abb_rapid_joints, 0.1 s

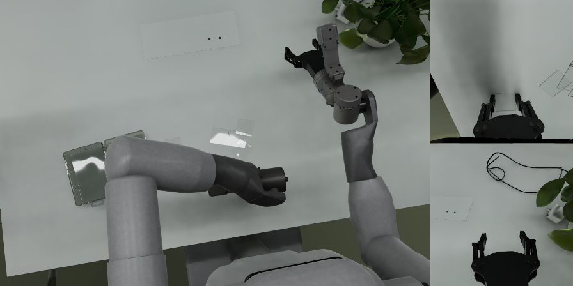R joints 8 7 -2 -86 4 40 8, 574 -217 114, 81 13 -58, 14 -99 -2, 72. L joints -79 -1 128 -94 86 -52 -17, 225 -37 17, 0 1 -100, 100 -3 0, 43. Camera 220 83 1131, 13 -2 -99, -16 -99 0
T_ROB_R: MoveAbsJ [7.8,7.2,-1.9,-85.9,4.2,39.8,7.9], vmax, fine, tool0;
T_ROB_R: g_MoveTo 72.4;
T_ROB_L: MoveAbsJ [-78.9,-0.7,128.0,-94.1,86.0,-52.2,-17.3], vmax, fine, tool0;
T_ROB_L: g_MoveTo 43.5;

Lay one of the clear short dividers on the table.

T_ROB_L: g_MoveTo 58.2;
